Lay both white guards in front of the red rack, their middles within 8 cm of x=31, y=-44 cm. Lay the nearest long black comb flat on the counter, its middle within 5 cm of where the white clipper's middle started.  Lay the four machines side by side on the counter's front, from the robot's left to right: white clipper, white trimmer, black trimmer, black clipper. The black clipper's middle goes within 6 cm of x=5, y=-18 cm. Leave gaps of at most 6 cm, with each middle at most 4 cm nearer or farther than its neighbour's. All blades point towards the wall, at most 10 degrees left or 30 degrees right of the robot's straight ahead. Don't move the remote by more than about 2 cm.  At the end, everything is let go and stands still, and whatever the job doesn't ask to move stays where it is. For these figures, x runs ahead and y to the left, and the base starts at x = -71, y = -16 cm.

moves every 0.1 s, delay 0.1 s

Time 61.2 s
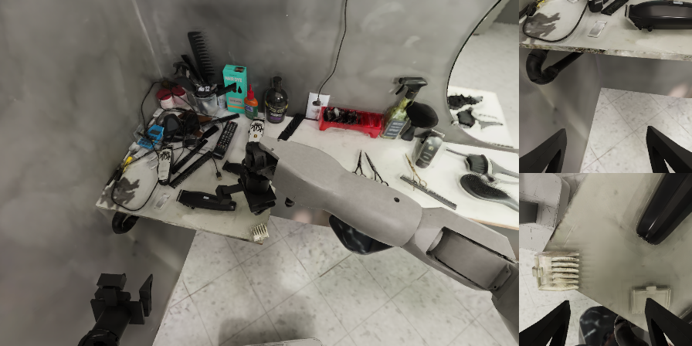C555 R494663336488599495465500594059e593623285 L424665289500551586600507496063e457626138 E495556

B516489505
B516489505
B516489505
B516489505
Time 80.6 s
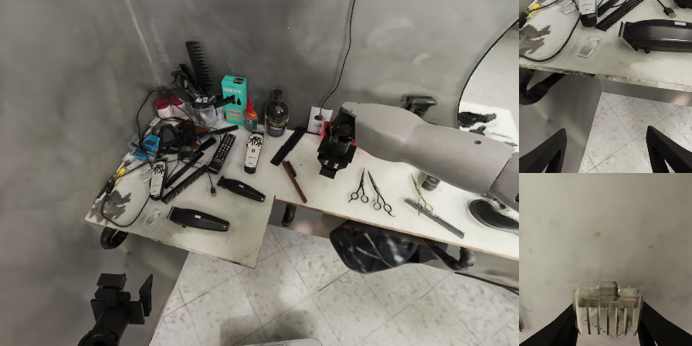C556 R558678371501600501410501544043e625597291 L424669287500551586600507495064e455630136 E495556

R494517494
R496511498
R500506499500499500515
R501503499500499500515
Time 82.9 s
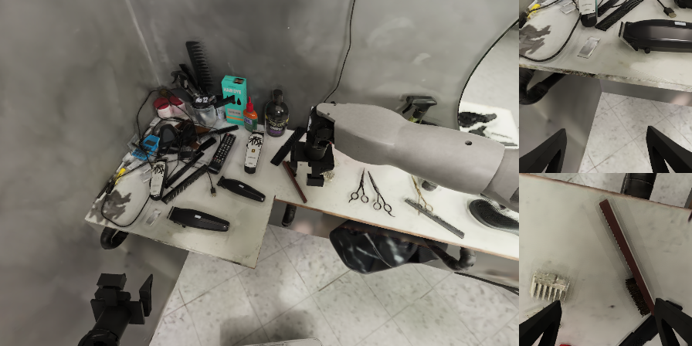C556 R533667359498600504400498504073e621596295 L424669287500551586600507495064e455630136 E495556

R442492478504472503500e474505511
R442492477504471503500
R443494475504471502500
R442492477504471502500
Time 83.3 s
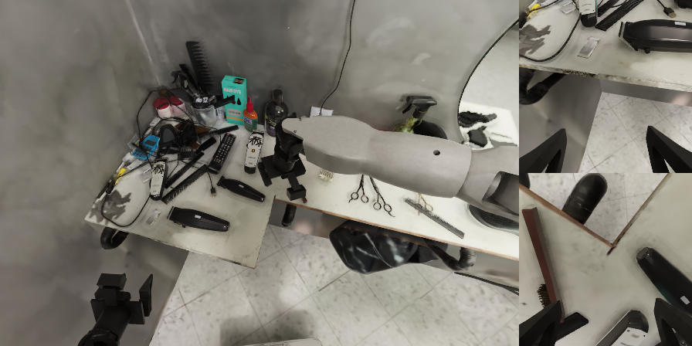C556 R510665351492599508407496463073e611598299 L424669287500551586600507495064e455630136 E495556

R441491477504471503500e467485520
R440491476504471503500e464468528
R441487480505470502500
R437483483507470503500
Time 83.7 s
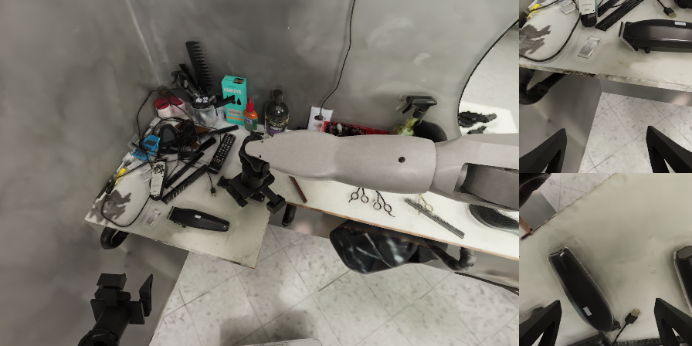C556 R488667339486599506430495429073e598593306 L424669287500551586600507495064e455630136 E495556

R432482482507469503500e442448529
R437484481506472502500e443456522
R444487481505475501500e447466515
R461490488504483501500
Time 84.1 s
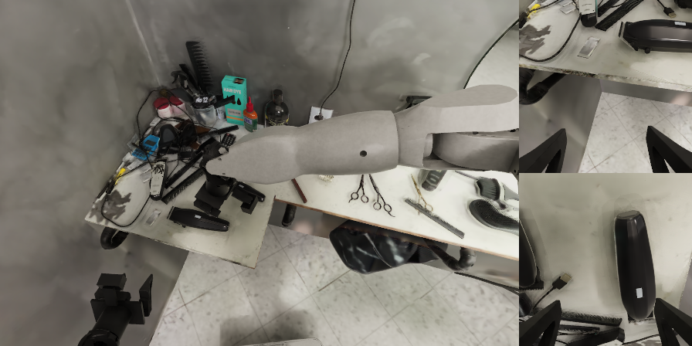C556 R466663332480598506461497408073e581579315 L424669287500551586600507495064e455630136 E495556

R477492495503491501500
R490497498501496500500
R495499501501497499500
R496498500
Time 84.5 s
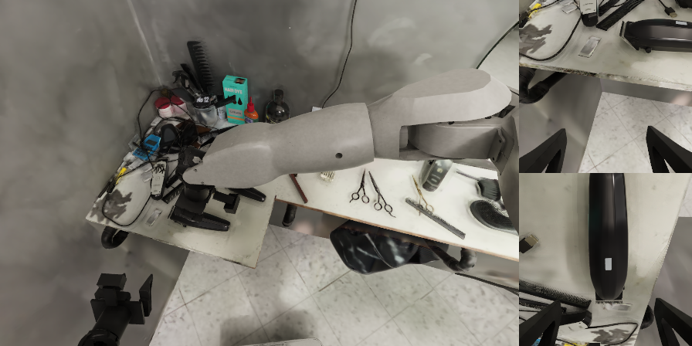C556 R456661329478597506474500403073e571574317 L424669287500551586600507495064e455630136 E495556

R496496501
R499497501
R500497502
R500497502
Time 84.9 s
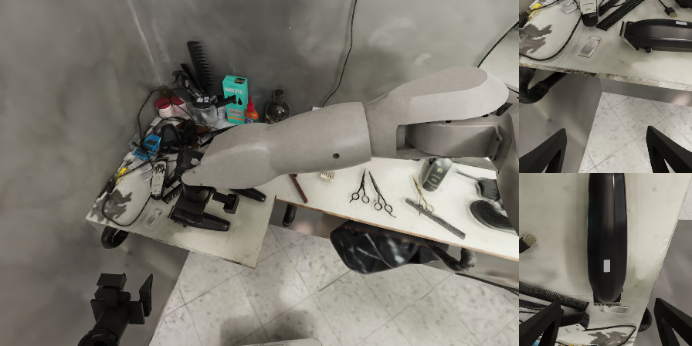C556 R456662328479598506475500403073e570574317 L424669287500551586600507495064e455630136 E495556

R500498502
R500498502
R500498501
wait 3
R493512500501501502500
R487524501501501503500
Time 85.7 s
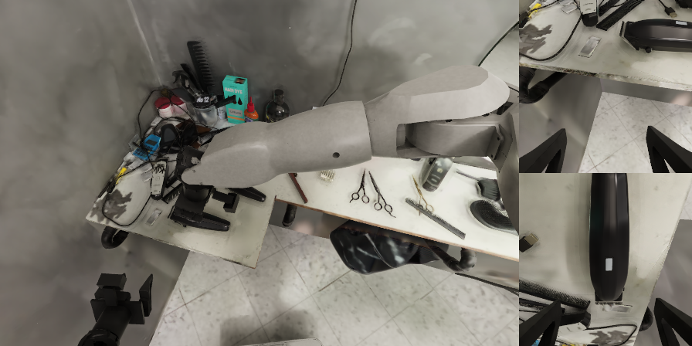C556 R455661329478597506475501403073e569574317 L424669287500551586600507495064e455630136 E495556

R487534498
R493540492e492536488
R496530494e498535488
R499525493
